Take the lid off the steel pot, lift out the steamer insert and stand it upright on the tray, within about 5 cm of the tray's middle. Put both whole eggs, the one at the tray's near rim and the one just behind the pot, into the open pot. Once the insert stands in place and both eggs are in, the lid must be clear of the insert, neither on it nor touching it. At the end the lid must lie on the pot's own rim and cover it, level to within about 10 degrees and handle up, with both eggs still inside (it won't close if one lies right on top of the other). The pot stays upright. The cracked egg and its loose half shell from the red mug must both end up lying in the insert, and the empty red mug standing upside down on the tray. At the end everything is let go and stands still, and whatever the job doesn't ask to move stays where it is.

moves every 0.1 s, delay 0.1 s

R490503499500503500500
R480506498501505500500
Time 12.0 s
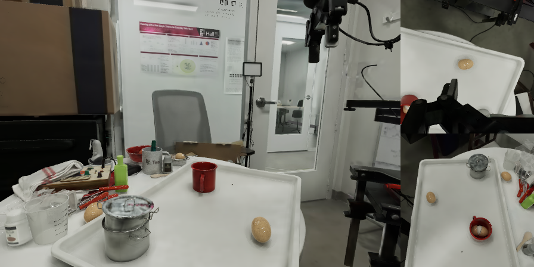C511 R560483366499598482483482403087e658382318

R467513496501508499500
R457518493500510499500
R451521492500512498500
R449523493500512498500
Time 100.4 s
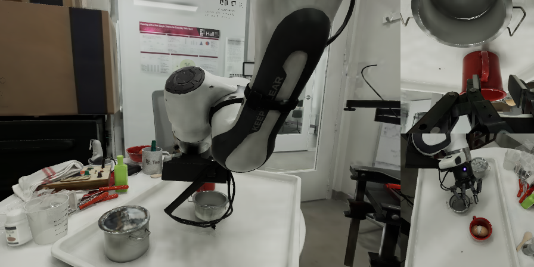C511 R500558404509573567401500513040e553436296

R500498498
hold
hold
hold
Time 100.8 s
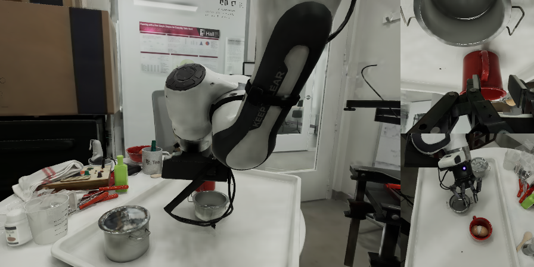C511 R500557404508574567401500513040e553435296

R500502501
R500502501
R500502501
R500502501
R499502500
R499502500
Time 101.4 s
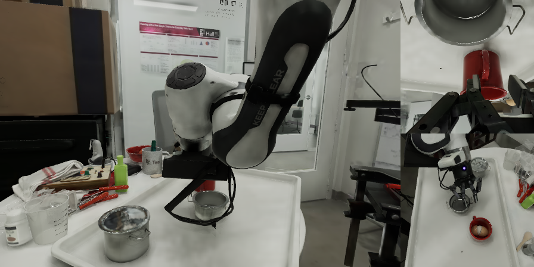C511 R500556404509574566401500513040e553435297

R499502499
R499502499
R498502499
R498501500
hold
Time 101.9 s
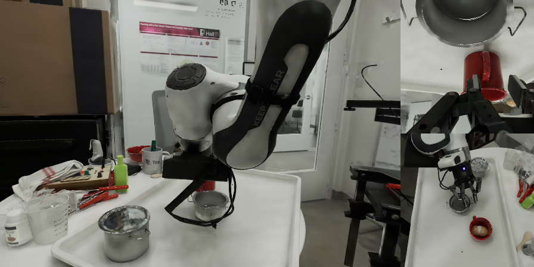C511 R500557404509574566401500513040e553435297

hold
hold
hold
hold
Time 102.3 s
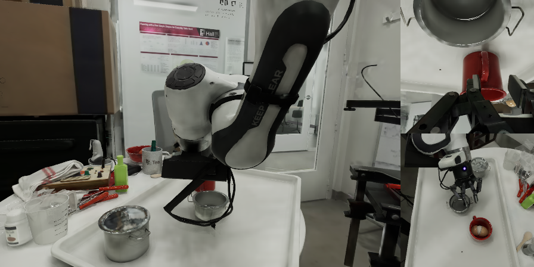C511 R500557404509575566401500513040e553435298

hold
R501508507
R502516515
R503522521
R502524525
R500523524
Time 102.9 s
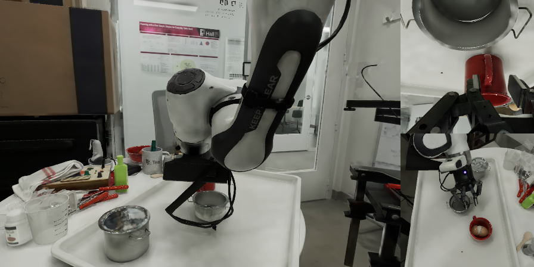C511 R501560406510575565401501514040e552436300

R499520520
R498517516
R497514512
R497513510
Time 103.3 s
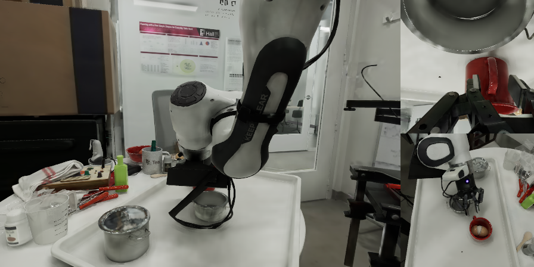C511 R502566412510575565401501514040e549441305

R497511509
R499511508
R500511509
R501511508
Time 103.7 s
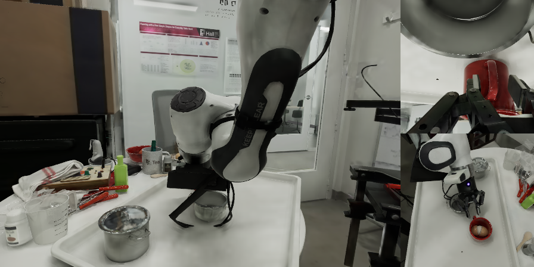C511 R502568414510575565401501514040e549443306

R500509507
R499507505
R499505504
R499504503
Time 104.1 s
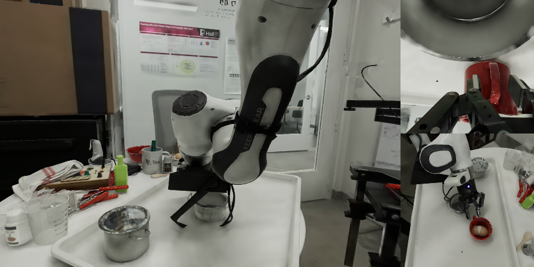C511 R502569415510575565401501514040e548444307

R499504503
R500503503
R500502502
hold
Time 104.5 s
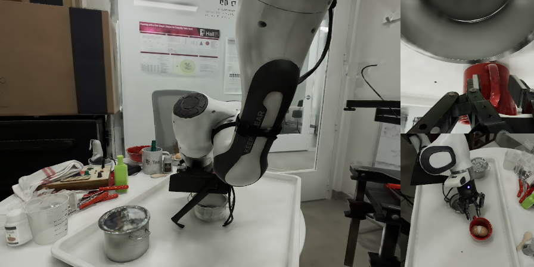C511 R502570415509575566401501513040e548445307

hold
R499498501
R499498500
R500498500
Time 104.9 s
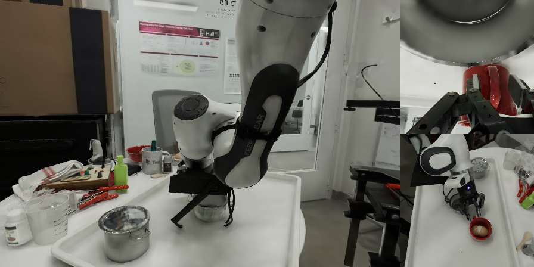C511 R502571415509575566401500513040e548446307

R501498500
R501498500
R501498500
hold
hold
hold
hold
R502500500
R502500500
R502500500
R502500500
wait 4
R500499500500500500460
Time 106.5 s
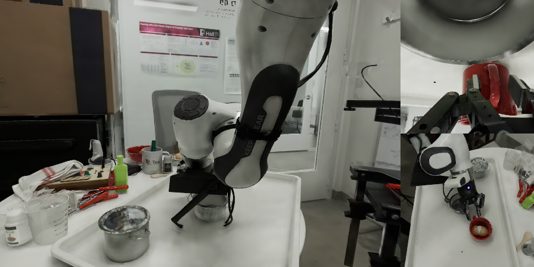C511 R502570416509574566401500513040e548446306

R500499500500500500460
R500499500500500500463
R500500499500500500474
R500500499500500500484
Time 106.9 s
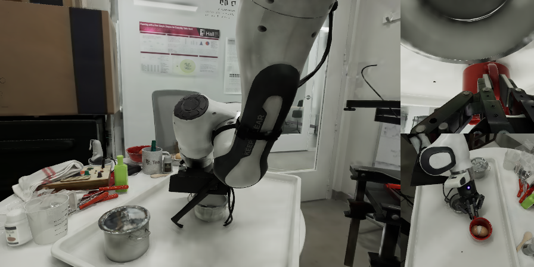C511 R502570416509574566401500513011e548446306

R500500499500500500488
R500486498497501500489
R500473497494501500489
R499452493489502501490
R499434488484502501490
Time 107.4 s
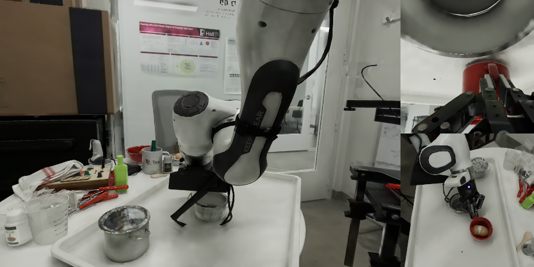C511 R502567416508575566401500513011e549443307

R498433478477503502490
R498438470472504503490
R496452459470505505490
R494464451471506506490
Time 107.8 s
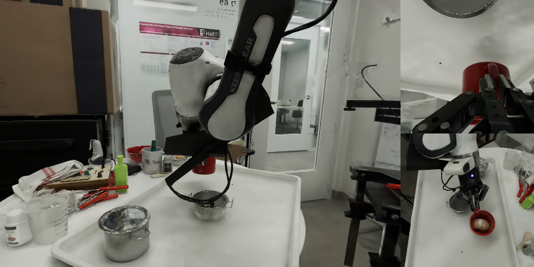C511 R501549411510586551402501518011e555422314

R492473452475505506490
R491478450478505505490
R491480450480506505490
R491481454482506505490
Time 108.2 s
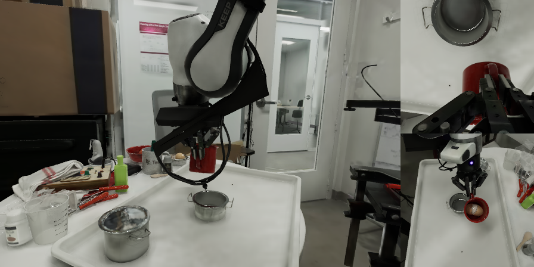C511 R498543397509595530403501525011e562407322

R490479455480508507490
R489477457478510508490
R488478459477512509490
R488479462476513510490
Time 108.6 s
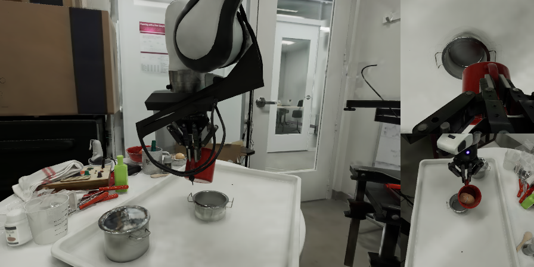C511 R495541382506599510406502535011e567402325

R489484466477513511490
R490488469478514512490
R493492477478513513490
R495494484478513513490
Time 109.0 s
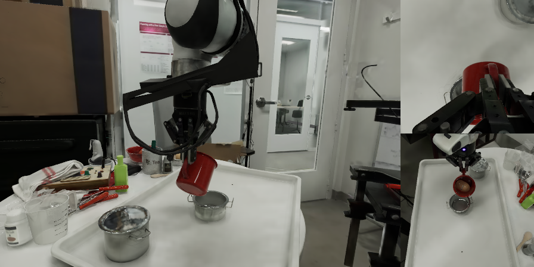C511 R492539372496599489411501546011e570399331

R498494496479512514490
R499493506479512515490
R502492513479511516490
R504492517479509516490
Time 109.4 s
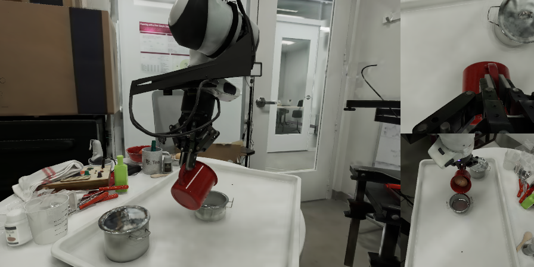C511 R492541368479592467418502558011e573398340

R506493520479508517490
R507495523480507517490
R508498524481505517490
R509502525481503517490
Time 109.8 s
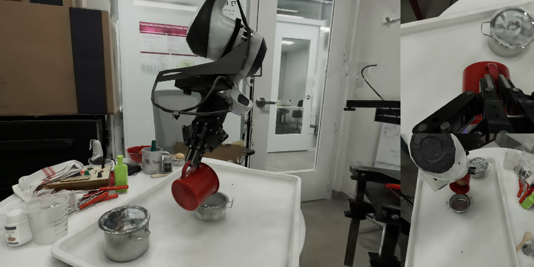C511 R494540371464580452422502562011e575399350

R507503523483502515490
R504503523486501513490
R501503522487501512490
R500503521488501511490
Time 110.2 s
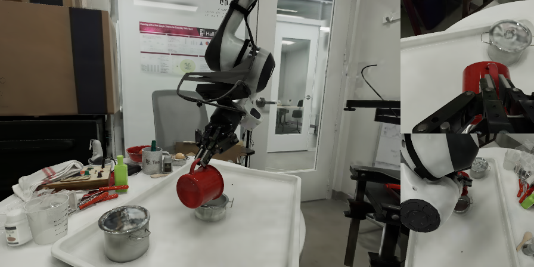C511 R499540375452563439422502563011e577403360

R501503521488502511490
R502504522488502511490
R504503523488502510490
R504503524487502510490
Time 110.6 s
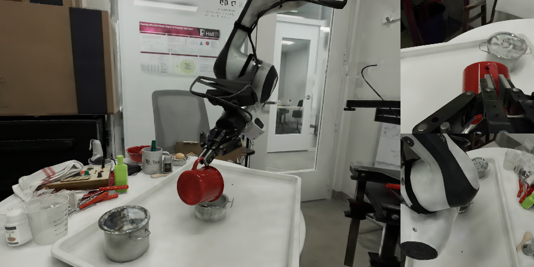C511 R501540378446550432422501563011e578409368

R506503525486501511490
R507503526485501512490
R505505522489501509490
R505506522489501509490
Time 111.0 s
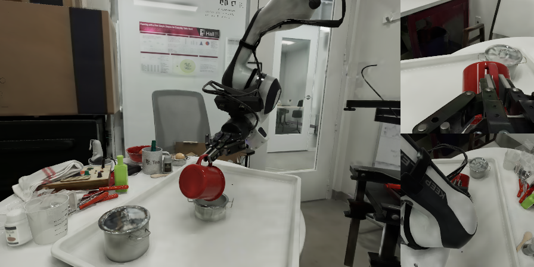C511 R504539382441533427422500563011e579416376

R504506519490501508490
R504505518490501507490
R505506518491501506490
R504506517492500505490
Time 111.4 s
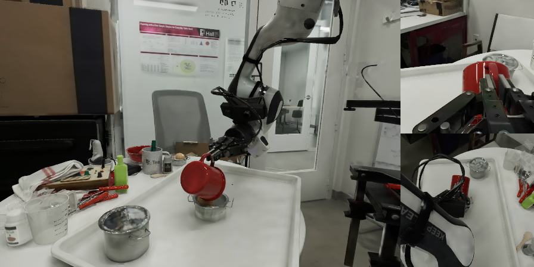C511 R505540385438521424423500563011e581424383

R505506517492500505490
R505506516492500505490
R506506515493500505490
R506506513495500503490
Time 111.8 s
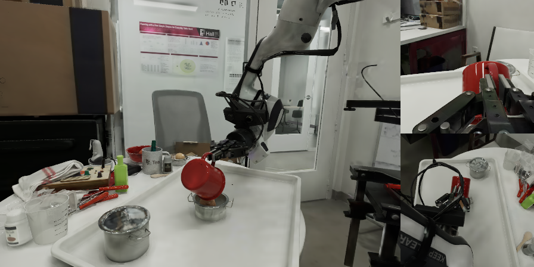C511 R506540388437510423423500564011e582430387

R505506511497500501490
R503504510
R503503508
R503502508
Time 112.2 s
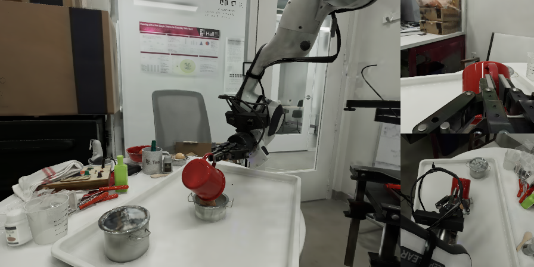C511 R507541389436507423423500564011e583433389

R504503508
R504503507
R504503504
R503502502
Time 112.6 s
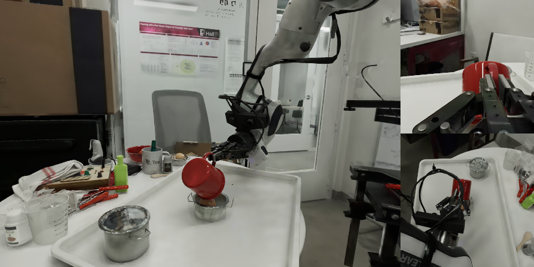C511 R507541390436507424423499564011e583434389

hold
hold
hold
hold
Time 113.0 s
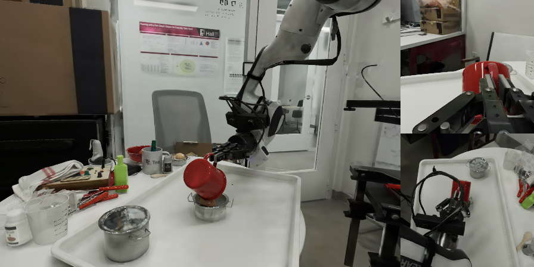C511 R508541391436507423423501564011e584435390

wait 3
R499489504502500499490
R498478509503500498490
R497474523504500497490
R496473535505500497490
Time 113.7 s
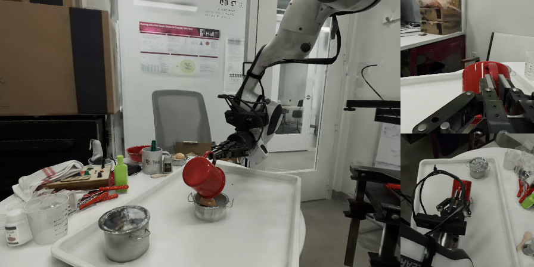C511 R506539393436508423423501564011e585433390

R497477540505500497490
R498489544504500497490
R498500545503500497490
R498509544503500497490
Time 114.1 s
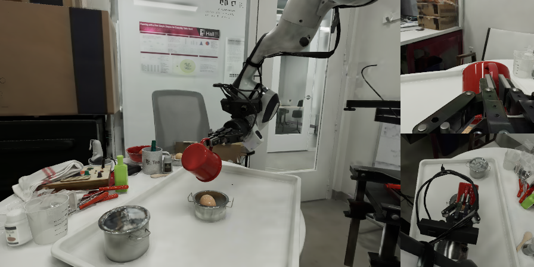C511 R505533405437514424423500564011e586433391

R497522542502499498490
R496532539502499498490
R496537535
R496544528502499499490
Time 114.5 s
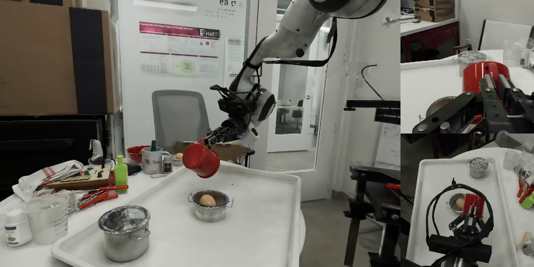C511 R504538417437518425423501564011e587441393

R496548522502499499490
R498543517503499498490
R500537514503499498490
R506528518505499496490
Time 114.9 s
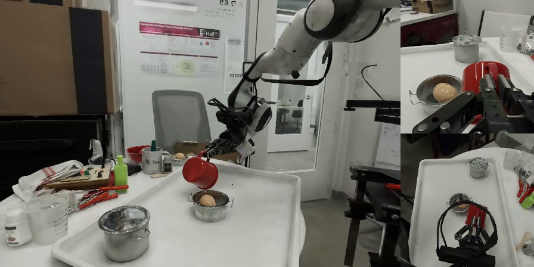C511 R504551421438520425423501564011e587453395

R511521523507499495490
R514518527509500494490
R517521528511500493490
R518526526511501492490
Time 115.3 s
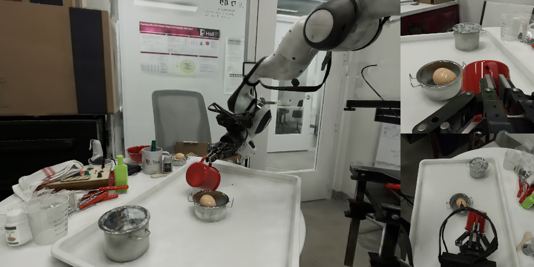C511 R507553426439526425422501563011e588457396

R517531524511501492490
R517537523511501491490
R517542522512501491490
R516546521512501490490
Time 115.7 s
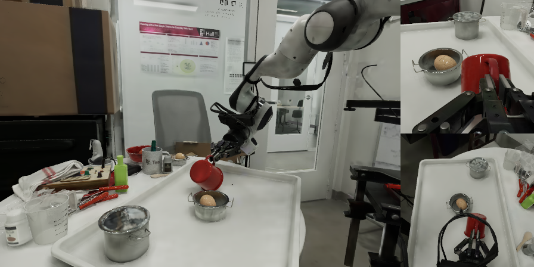C511 R510555430440532426422501563011e588457396

R515550519512501490490
R513552515512501491490
R510551511511500492490
R508547507510500493490
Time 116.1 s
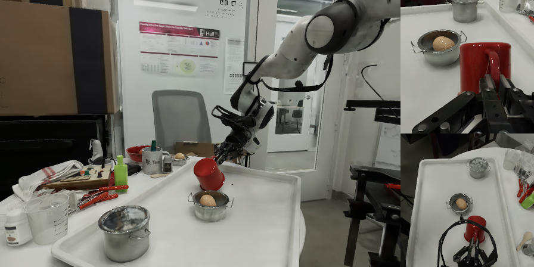C511 R514560436442540429423501564011e589459397

R506543504509499493490
R504539504508499494490
R504535504508499495490
R503532504508499495490
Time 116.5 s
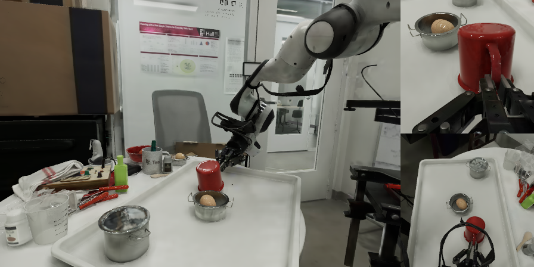C511 R516567437443545431424502564011e589461396

R503527504507499496490
R503526504507499496490
R503527504507499496490
R503526504507499496490
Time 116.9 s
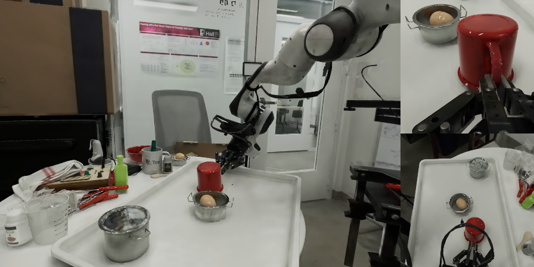C511 R516570437444547432424502564011e588463396

R502524503507499496490
R502522503506499497490
R502520502506499497490
R502518502505499497490
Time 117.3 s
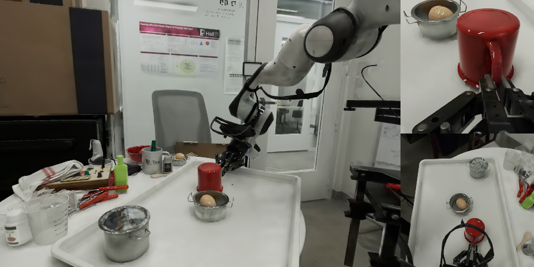C511 R516571437444549433424502564011e588464396

R502518502505499497490
R502516502505499498490
R501513501504499499490
R501508500
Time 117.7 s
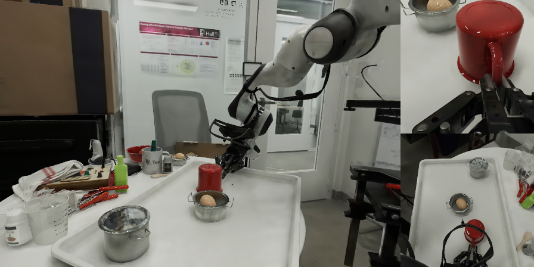C511 R516574438446552434423502564011e587464395

R501506501
R501506501
R501504501501499500534
R501503501501499500534
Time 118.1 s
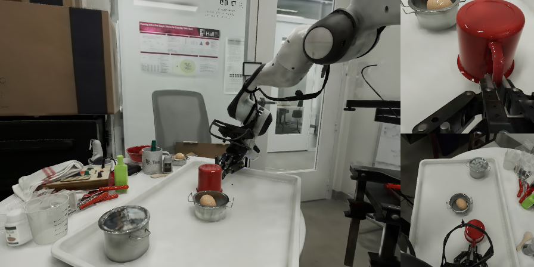C511 R516575438446552434423502564012e587464395

R501501500501500501533
R499494500500500502523
R504484507499500502513
R510477514
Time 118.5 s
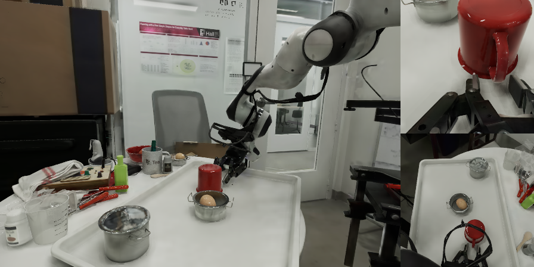C511 R517578438447555435423501563043e587465395

R518466523
R523455529497500503500
R521436525496501503500
R517421519495501503500
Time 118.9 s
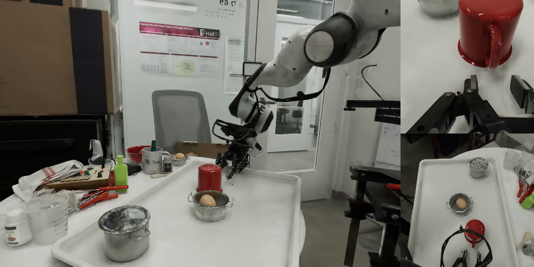C511 R522572446448557436422500563045e589463396

R511409510495501502500
R506426500495501502500
R505424494495501501500
R506434489494501501500
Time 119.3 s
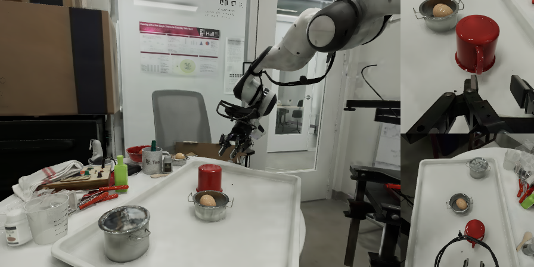C511 R524556452447557437422498563045e591454398

R507438487494501501500
R507452487494501501500
R507465487494501501500
R506475486494501501500
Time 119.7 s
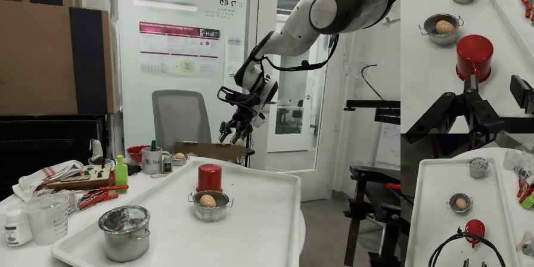C511 R524544452447557437422498563045e591445397

R505481487494501501500
R504482487495501501500
R504481489495501502500
R503482491496501502500
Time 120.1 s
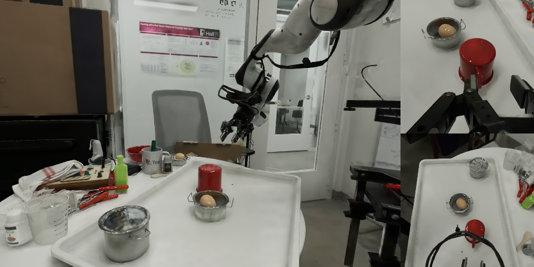C511 R525542450447555435422500563045e591442396

R502486494497501501500
R501492497
R500498498
hold
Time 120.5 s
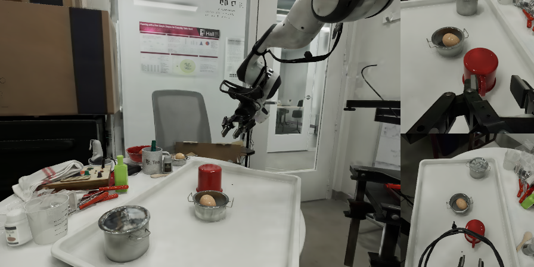C511 R526538449447553434423501563045e592439396

R498503500
R498502502
R497502503
R497501503
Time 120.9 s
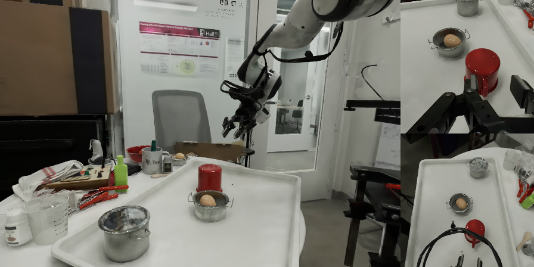C511 R526538448447553434423501563045e592439396

R497501503
R497501503
R498502503
R498502504
R499502503
R499502503
R499503502
R500503502
R500502502
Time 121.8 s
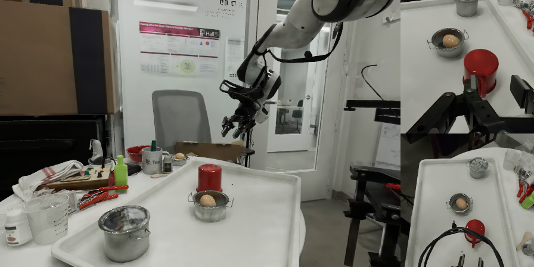C511 R525538448447553434423501563045e592439396

hold
hold
hold
hold
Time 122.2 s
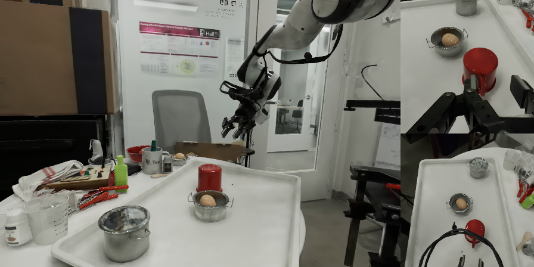C511 R525538449446553434423501564045e592440396

hold
hold
hold
hold
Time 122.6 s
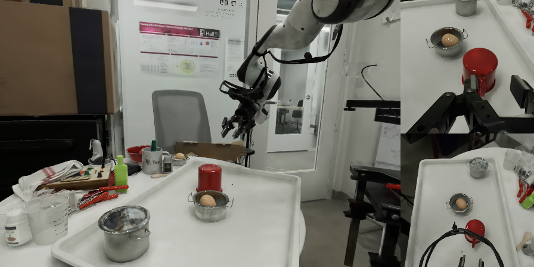C511 R525538449446553434423501564045e592440396

hold
hold
hold
hold
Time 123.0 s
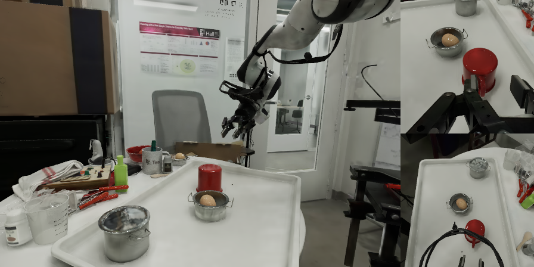C511 R525538449446553434423501564045e592440396

hold
hold
hold
hold
